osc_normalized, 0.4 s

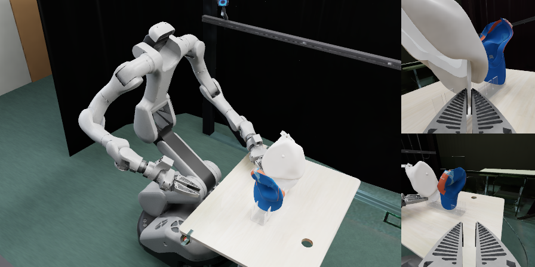R 303 -363 183, 82 38 -42, 42 -91 0, 28. L 472 22 90, 75 -64 -16, -66 -74 -12, 8. Base. Camera 1011 -1357 1321, -47 68 -56, 82 57 0

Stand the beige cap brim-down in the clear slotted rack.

[0.000, 0.000, 0.000, 0.000, 0.000, 0.000, 0.53, -0.002, 0.000, -0.049, 0.000, 0.000, 0.000, 1.00, 0.000, 0.000, 0.000]
